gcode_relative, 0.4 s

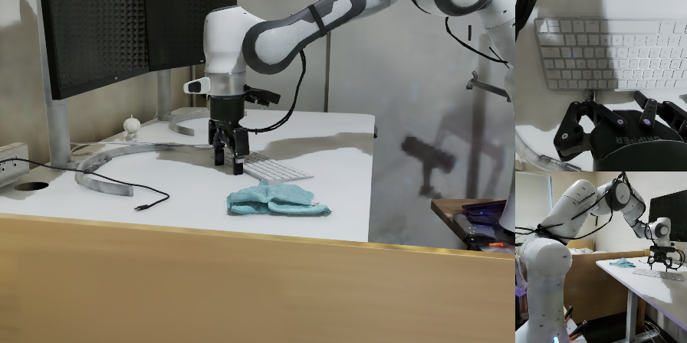R 711 36 0, -2 -1 -100, -48 88 0, 88. Camera 665 1251 315, -1 -97 -25, -100 1 1

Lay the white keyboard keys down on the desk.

G91 G1 X-45.4 Y-25.0 Z0.4 A0.3 B0.1 C-1.0 S88.1
